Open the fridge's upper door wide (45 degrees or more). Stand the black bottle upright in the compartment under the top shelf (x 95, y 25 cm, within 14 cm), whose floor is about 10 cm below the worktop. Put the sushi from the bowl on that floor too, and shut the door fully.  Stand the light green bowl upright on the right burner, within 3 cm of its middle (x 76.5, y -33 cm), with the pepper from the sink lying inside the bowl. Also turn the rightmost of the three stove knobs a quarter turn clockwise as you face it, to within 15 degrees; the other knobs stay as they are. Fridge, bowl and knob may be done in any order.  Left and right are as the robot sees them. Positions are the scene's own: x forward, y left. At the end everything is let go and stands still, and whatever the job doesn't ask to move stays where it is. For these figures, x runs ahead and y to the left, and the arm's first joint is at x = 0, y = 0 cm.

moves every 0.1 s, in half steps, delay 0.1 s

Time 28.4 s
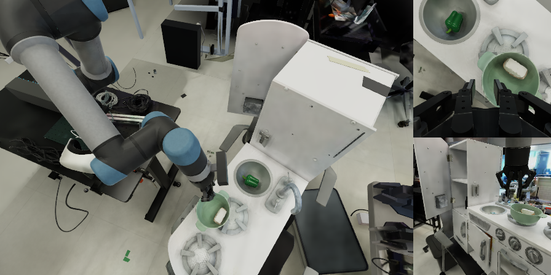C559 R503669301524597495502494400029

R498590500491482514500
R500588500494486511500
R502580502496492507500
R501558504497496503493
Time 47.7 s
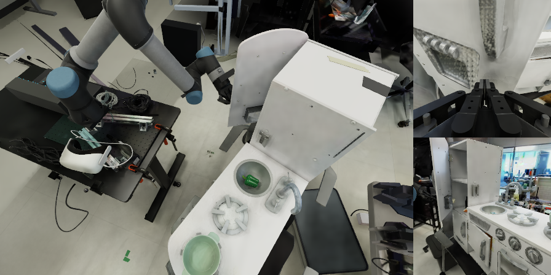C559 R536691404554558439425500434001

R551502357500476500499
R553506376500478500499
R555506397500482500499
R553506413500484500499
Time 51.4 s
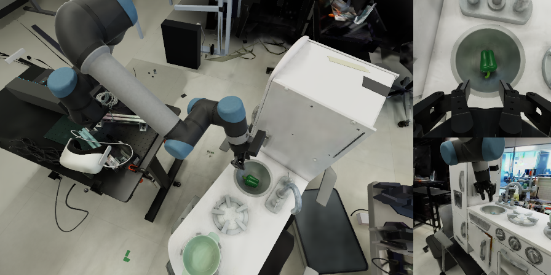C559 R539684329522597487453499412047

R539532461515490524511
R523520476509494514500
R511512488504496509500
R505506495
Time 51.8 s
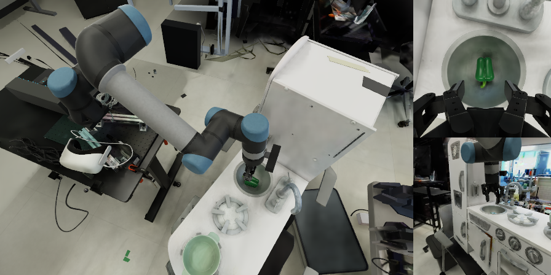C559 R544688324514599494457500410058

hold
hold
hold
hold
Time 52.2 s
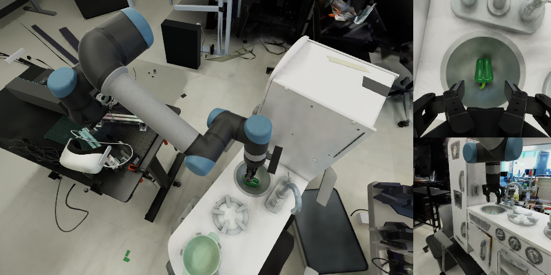C559 R544688324513599494458500409058

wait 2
R502516500
R504534499
R511566498
R515596497
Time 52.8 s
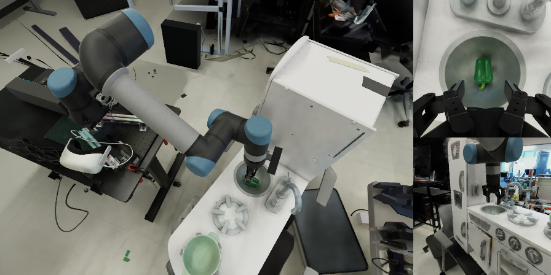C559 R544690324512599494458500409058

R517606497
R517608497500498500500
R515590497
R513574499
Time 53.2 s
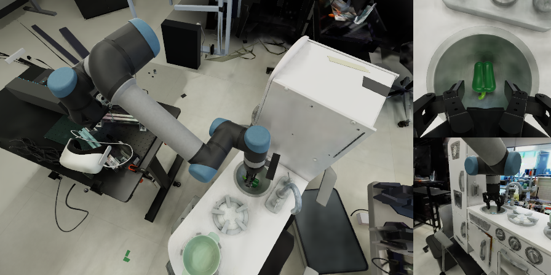C559 R546703323512599494458500409058

R508550500
R506530499
R504516501
R504506501
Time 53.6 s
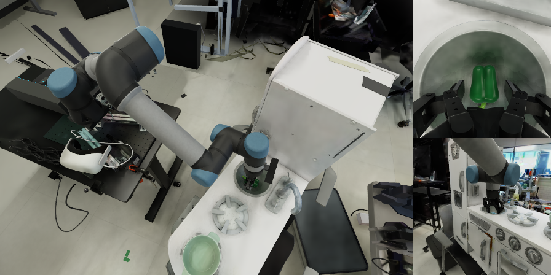C559 R547709323512599494458500409058

R504502501500500498460
R504498501500500498460
R502498500500500498460
hold
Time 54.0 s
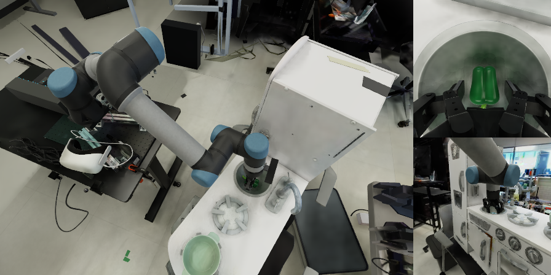C559 R547709323512599494458500409055

R500498500500500500460
R500500502500500500461
R498500502500500500463
R498500502500500500463
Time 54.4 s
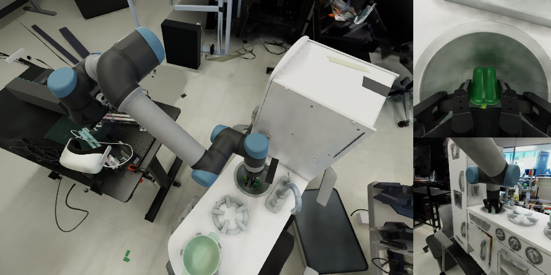C559 R547709323513599494458500409037

R498478502500500500463
R498454502
R498406502
R500362500
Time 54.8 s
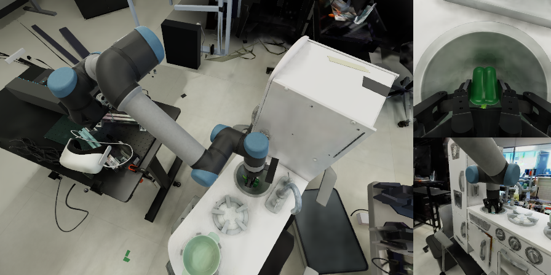C559 R547707323513599494458500409037

R495328493
R493306484
R472314457498504500490
R453328433498508500490
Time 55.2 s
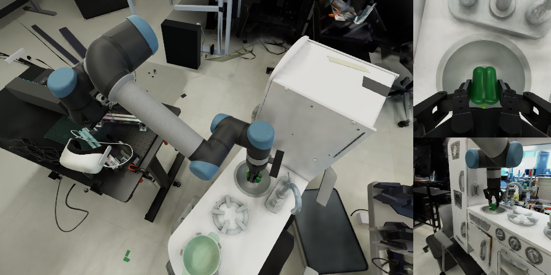C559 R546688322512599495458500409037

R423364392498512498490
R397396359498516498490
R378426333498518498490
R365448318498520498490
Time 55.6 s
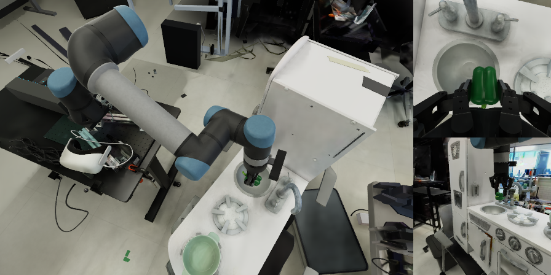C559 R537673309513599493454500411037

R358460310498520498490
R355466306498520498490
R353470305498520498490
R352470303497520497490
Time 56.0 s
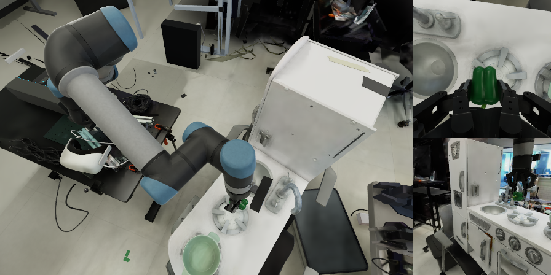C559 R521669287513599492447500415037

R358472312497520497490
R364474322497520497490
R383486346498516498490
R401500369498514498490
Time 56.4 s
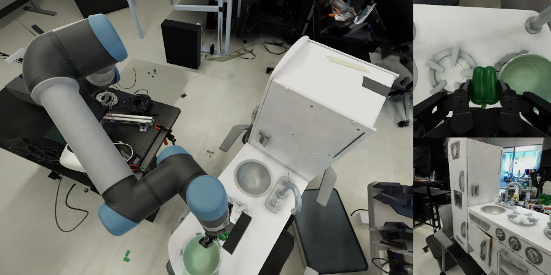C559 R505667265513599490440500420037

R426540405500510498490
R449574434500508498490
R468588460
R482592478
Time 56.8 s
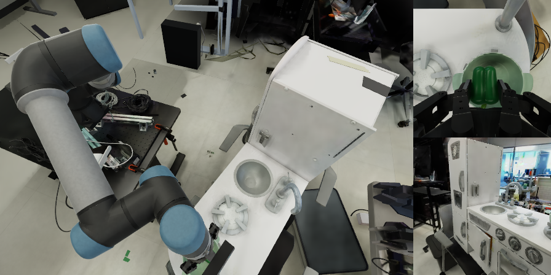C559 R497672254514598489437500422037

R488582487
R493570492
R495550495
R495532497
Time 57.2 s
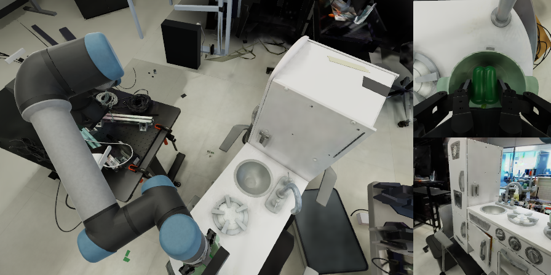C559 R496681253514598489437500423037

R495520497
R495512497
R497508497
R497506497
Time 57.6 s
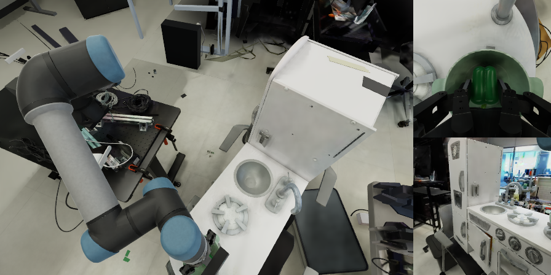C559 R496683253514598489436500423037

R496504499
R496502499
hold
hold
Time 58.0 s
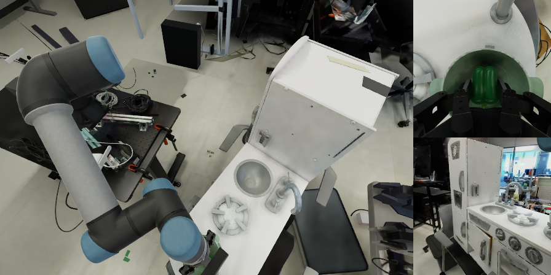C559 R495684252514598489436501423037

hold
R500498500500500502515
R500498500500500502515
R500496500500500502515
R500496500500500500515
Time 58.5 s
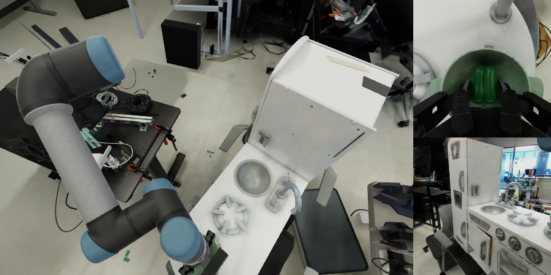C559 R495684252513599489436500423037

R502474502500500500515
R502452500
R499420506498502498500
R496390511497506497500
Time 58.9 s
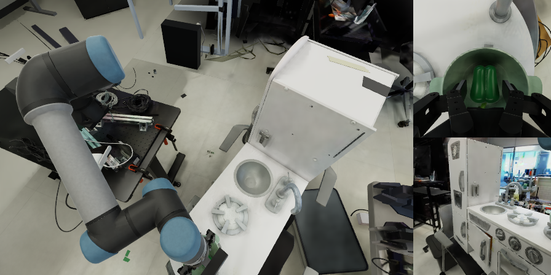C559 R495682253513599490436500423052

R480396535489518494500
R465410558484528490500
R438446597475548484500
R417478632468564479500
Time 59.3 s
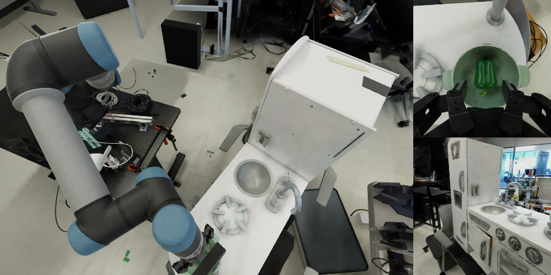C559 R492672256514598486431499427052

R401508657458572475500
R389528675452574474500
R393554665441552477500
R402574653434528482500
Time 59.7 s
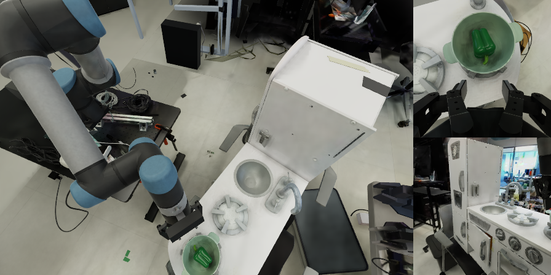C559 R482673272515593467414496449052

R421594620428492493494
R439608593425464505494
R455614568426444513491
R466618552426434521491
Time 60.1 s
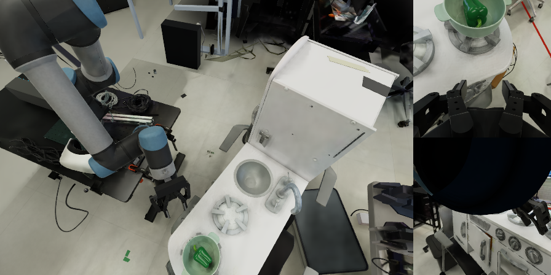C559 R471687288519577439414483452049

R475610542434434523492
R480598535440438522495
R486578528453450519500
R489560522462462514500
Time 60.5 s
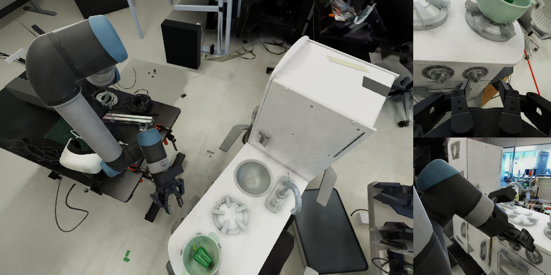C559 R468699292530563428430463439042

R493538515476476509500
R494522509485486505500
R497512505491492502500
R498504502
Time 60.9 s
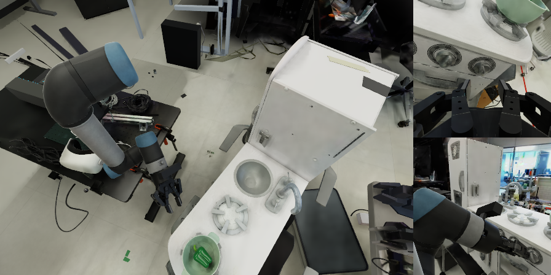C559 R467704294536555425439453436041

hold
hold
hold
hold
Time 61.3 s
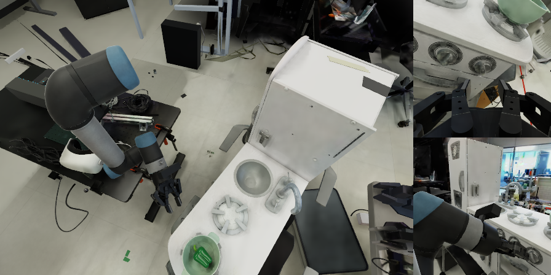C559 R467705294537554424440452436041

hold
hold
R504508491495490495493
R508518479490478488493
R518528465485468483486
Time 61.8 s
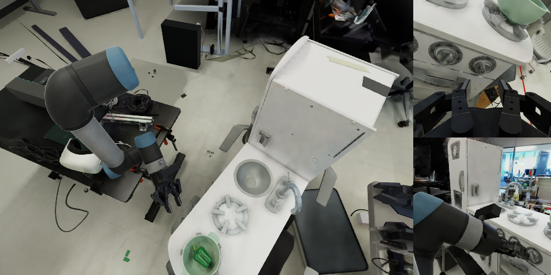C559 R467705294538554425441452436041

R525536452482460478486
R529536449485466483489
R531534449488474487492
R524524462491484492495
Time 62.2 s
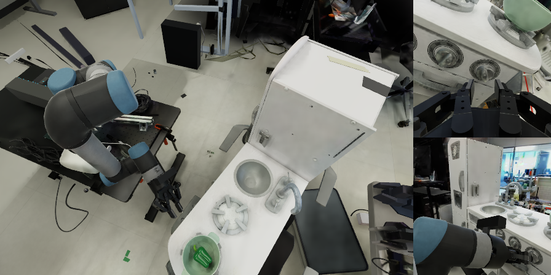C559 R470709288554545429447452430027

R516516475495492495500
R509508486497496497495
R506504491
R503502495500500500492
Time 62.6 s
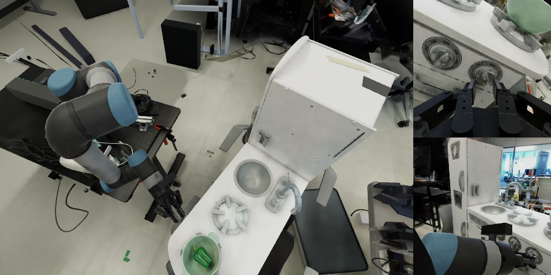C559 R472711285557542430449452429026

R503500497500500500492
R502500498500500500490
R500500498500500500492
R500500500500500500480
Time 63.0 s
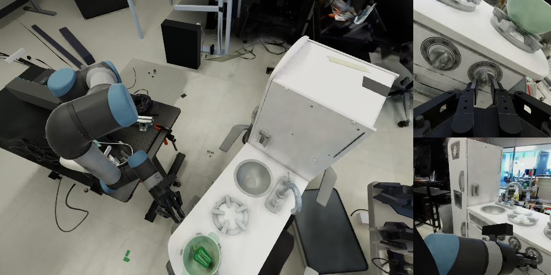C559 R472711285557542430449451429018

R500500502500500500482
R500500502500500500484
R500500502500500500486
R498500502500500500489
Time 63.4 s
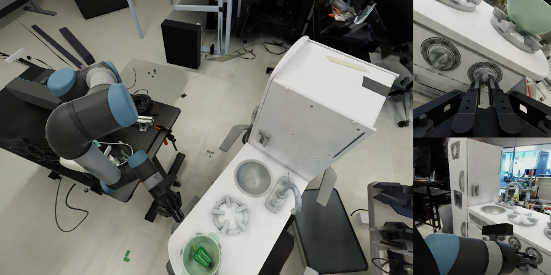C559 R473711285558542430449451429011

R498500502500500500489
R500500502508504490489
R500500500516506481490
R500500500535510460490
R500500500551514445490
R500500500566518432490
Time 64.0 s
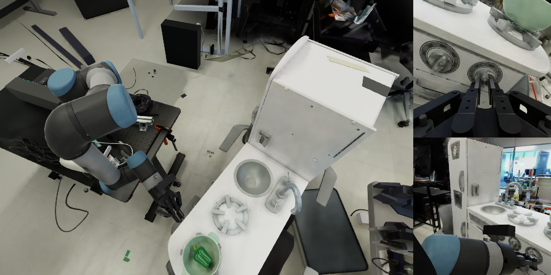C559 R473711285559542431444460427012

R498500500575520424490
R498500500583522419490
R498500500587522418490
R498500500590522421490
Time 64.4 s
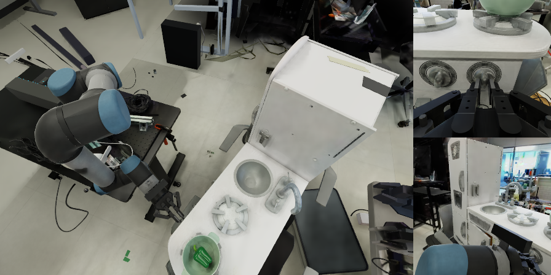C559 R473711285568542440432507428011

R498500500592520422490
R498500500594520426490
R498500500595518430490
R498500500587516439490
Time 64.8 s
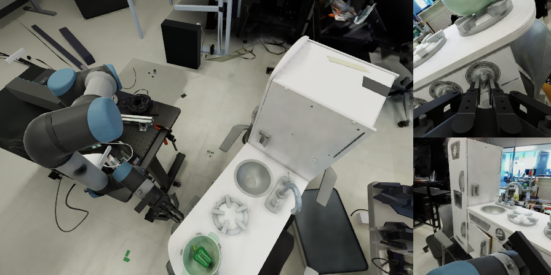C559 R472711285577539449436554445011

R498500500579514445490
R498500498564510458490
R498502498550508468490
R498502498533504478490
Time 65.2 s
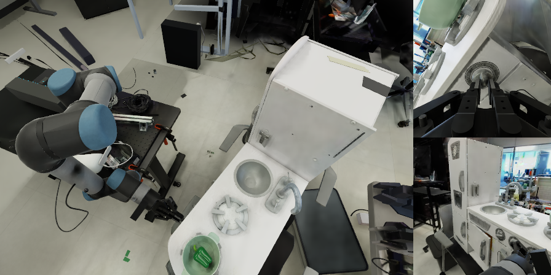C559 R472711285583537457449580470012

R500502500519504488490
R500502500511502494490
R500502500505502497490
hold
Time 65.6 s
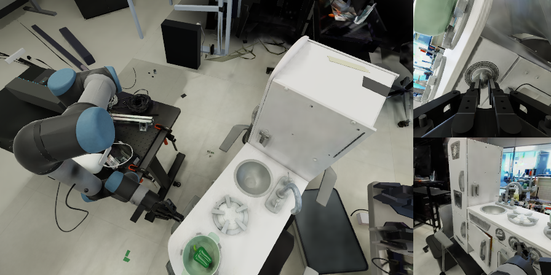C559 R472711285584536459452585476012

hold
R498502500502500500516
R498502500502500500516
R498500500502500500516
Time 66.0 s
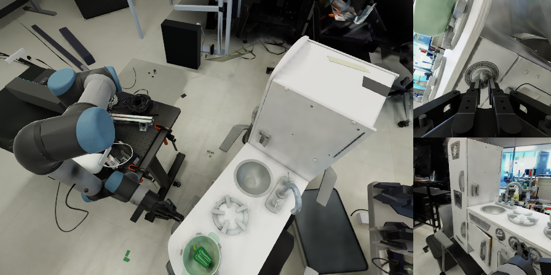C559 R472711285584536459453585477012

R498500500502500500516
R484496507500508508517
R473488513497514516500
R476476528487522534510
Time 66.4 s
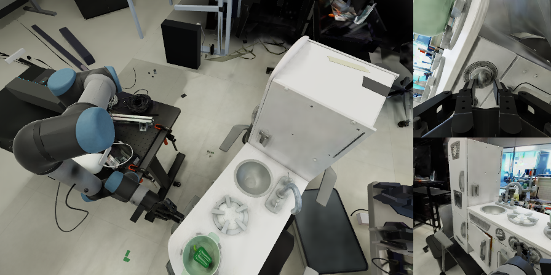C559 R471712285583537458451584478028

R481464541475524548510
R496454556464526564521
R506446569456526574520
R512446570456522574524
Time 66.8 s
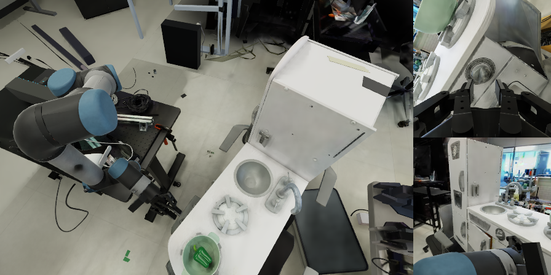C559 R470708290568548445432570477037

R513446566456520570520
R511454555464514556518
R509460545472512545511
R508472530482508529508
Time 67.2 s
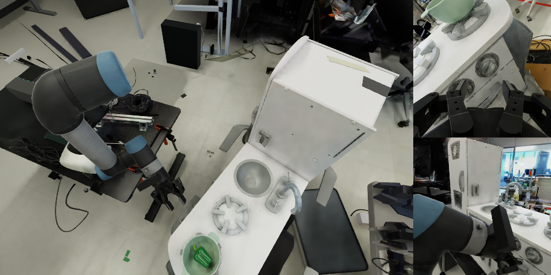C559 R471703297549555432414544473057

R506480520488504518500
R506486511492502509500
R505490507
R503492505
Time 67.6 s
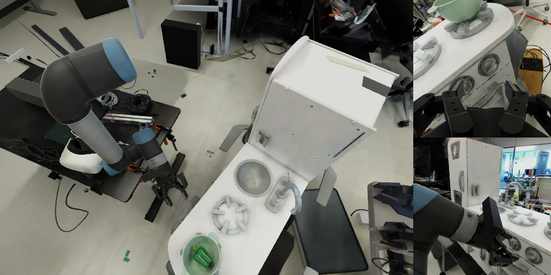C559 R471702299543555428410536473060

R503492503
R504492501
R502494500
R502496500
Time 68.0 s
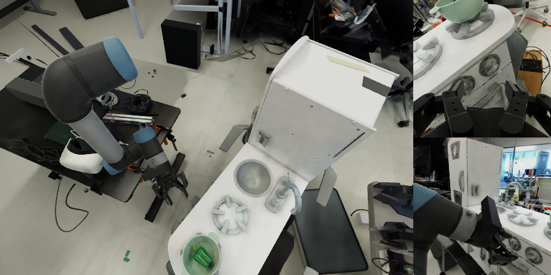C559 R471701300543554428410535473060

hold
hold
hold
hold
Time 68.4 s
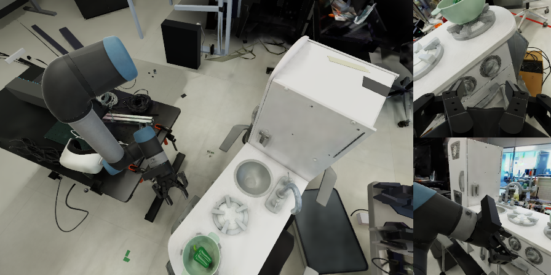C559 R472700300543554428411535473060

hold
hold
hold
hold
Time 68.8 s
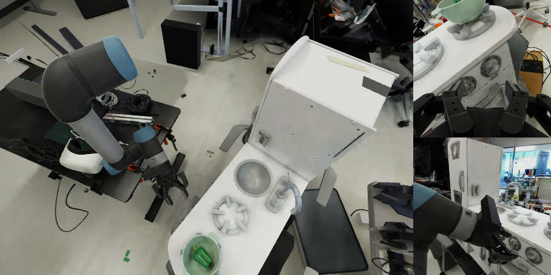C559 R472700300543554428411535473060

hold
hold
hold
hold
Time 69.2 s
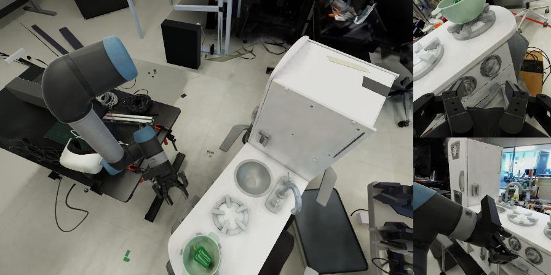C559 R472700300543554428411535473060

hold
hold
hold
hold
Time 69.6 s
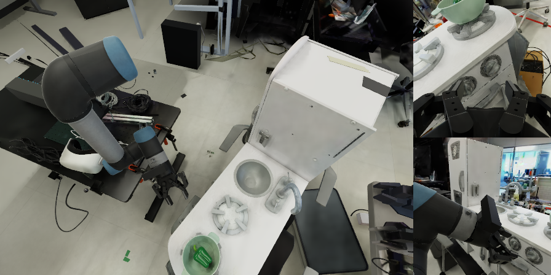C559 R472700300543554428411535473060

done
